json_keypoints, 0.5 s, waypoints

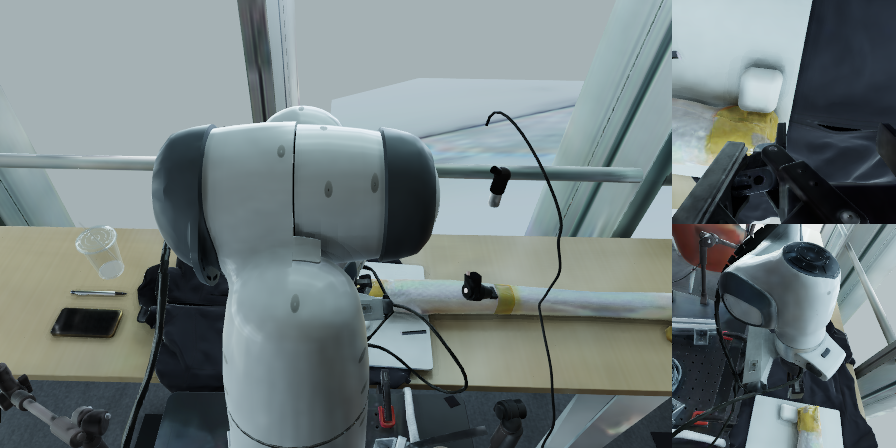R 483 -4 141, 26 4 -97, -14 99 0, 68. Camera -135 -38 978, 71 4 -70, 5 -100 0
{"arm": {"points": [452.0, -8.9, 257.0, 489.0, -47.5, 141.0, 476.7, 39.3, 141.3]}}

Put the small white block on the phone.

{"arm": {"points": [452.7, -61.9, 257.3, 482.6, -107.3, 141.6, 488.0, -19.8, 141.9]}}
